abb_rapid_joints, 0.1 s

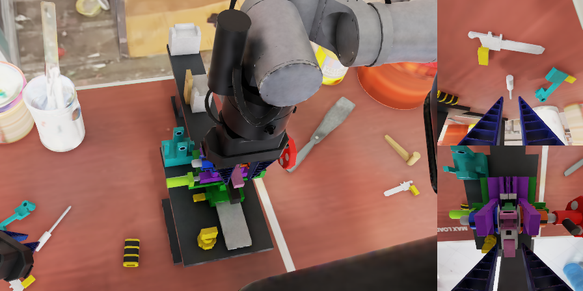R joints -96 -34 75 -95 -91 85 -6, 327 -4 251, 3 0 -100, -2 -100 0, 37. L joints -11 62 -26 -78 96 40 -31, 375 351 48, 36 -35 -86, 70 72 0, 25. Camera 38 198 856, 49 -26 -83, -28 -95 14
T_ROB_R: MoveAbsJ [-95.8,-34.2,75.1,-95.3,-91.0,84.6,-5.7], vmax, fine, tool0;
T_ROB_R: g_MoveTo 37.2;
T_ROB_L: MoveAbsJ [-11.1,62.2,-26.3,-78.4,96.1,40.1,-31.0], vmax, fine, tool0;
T_ROB_L: g_MoveTo 25.3;

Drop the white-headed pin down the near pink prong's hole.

T_ROB_R: MoveAbsJ [-95.7,-34.2,75.2,-95.2,-90.9,84.4,-5.8], vmax, fine, tool0;
T_ROB_R: g_MoveTo 33.6;
T_ROB_L: g_MoveTo 24.6;
